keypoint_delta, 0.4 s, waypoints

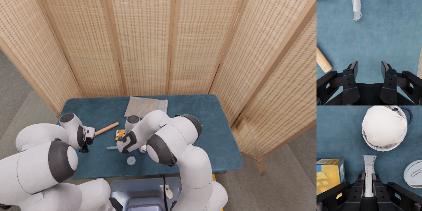R -170 1074 516, -14 99 -2, 6 -1 -100, 10. L -437 987 463, 1 100 0, 6 0 -100, 44. Camera 1098, 2 77 64, 100 -2 0

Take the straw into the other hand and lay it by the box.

R500500500500500493499500507 L499501500499499500499499500
